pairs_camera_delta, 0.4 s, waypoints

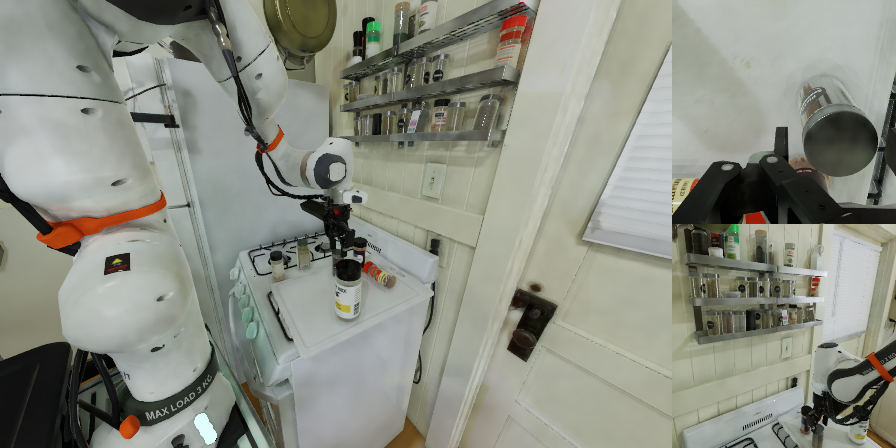R 8 89 706, 1 93 36, -56 -29 77, 60. Camera 500, 1 -93 -36

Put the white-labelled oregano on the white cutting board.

position x=+44 y=-168 z=-51 rotation rx=+6.4 ry=+2.4 rz=-8.4
